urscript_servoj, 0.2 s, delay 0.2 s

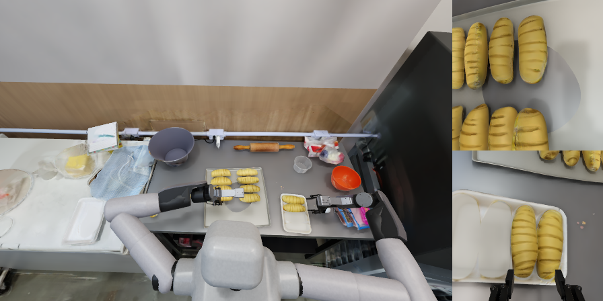R joints 40 104 -51 -94 43 -20 72, 342 -391 83, 23 57 -79, 96 -1 28, 49. L joints -101 50 96 -128 -58 68 -20, 374 70 74, 36 -23 -90, -93 -7 -36, 46. Camera -60 29 1018, 62 2 -78, 3 -100 0
servoj([0.7057, 1.8139, -0.8837, -1.6348, 0.7526, -0.3560, 1.2536]) # right
rq_move(76) # right
servoj([-1.7685, 0.8755, 1.6812, -2.2334, -1.0096, 1.1810, -0.3513]) # left
rq_move(88) # left

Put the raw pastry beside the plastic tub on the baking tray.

servoj([0.6484, 1.8224, -0.8642, -1.8165, 0.7161, -0.2528, 1.1014]) # right
rq_move(78) # right
servoj([-1.7435, 0.8636, 1.8044, -2.2253, -1.0403, 1.0957, -0.2223]) # left
rq_move(107) # left
